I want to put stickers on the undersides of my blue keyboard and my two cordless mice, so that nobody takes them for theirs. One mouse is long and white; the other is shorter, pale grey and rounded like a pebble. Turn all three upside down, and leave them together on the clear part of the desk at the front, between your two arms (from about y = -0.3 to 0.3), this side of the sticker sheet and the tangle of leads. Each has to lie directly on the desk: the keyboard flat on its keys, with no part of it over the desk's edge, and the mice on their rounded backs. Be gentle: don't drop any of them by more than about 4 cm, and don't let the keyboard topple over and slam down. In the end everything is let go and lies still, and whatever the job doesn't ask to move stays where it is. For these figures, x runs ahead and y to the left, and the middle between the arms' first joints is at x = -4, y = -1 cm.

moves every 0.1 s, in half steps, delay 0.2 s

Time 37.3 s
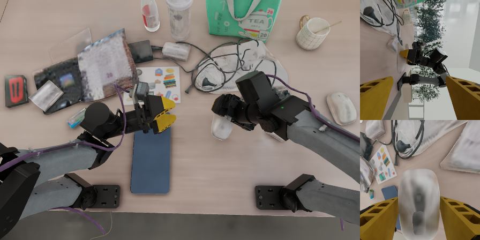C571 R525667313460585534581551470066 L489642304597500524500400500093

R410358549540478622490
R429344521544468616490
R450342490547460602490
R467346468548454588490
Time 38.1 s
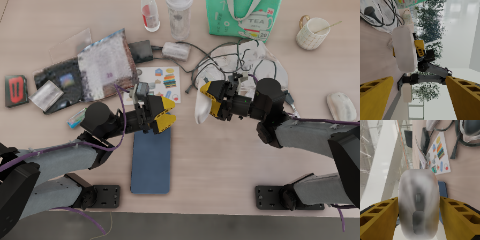C571 R508654320408519535514598483066 L489642304597501524500400501093

R498442486524486516490
R500454489521490513490
R501460491520490511490
R501462493519492509490
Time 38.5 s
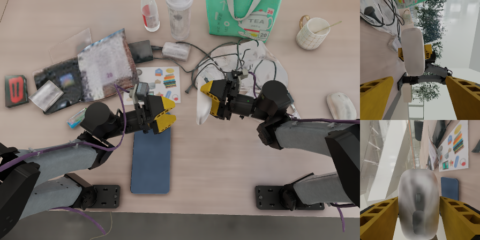C571 R507648318405509530506599490066 L489642304597501524500400501093

R502468495516494508490
R500474496513496505490
R501478497510498504490
R500486500508500503490
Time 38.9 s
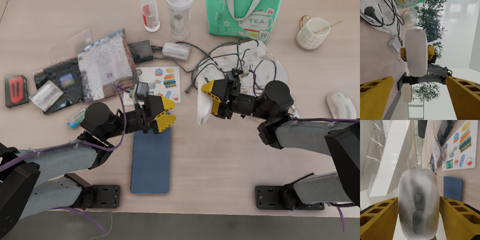C571 R507645317404504528503600494066 L489642304597501524500400501093

R501490502
R501494502
hold
hold
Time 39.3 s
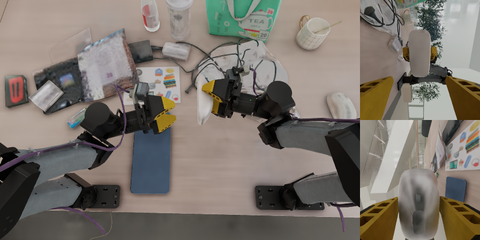C571 R507643317404501527501600499066 L489642304597501524500400501093

hold
L516502502
L532502504
L557498511
L571482524505496496500
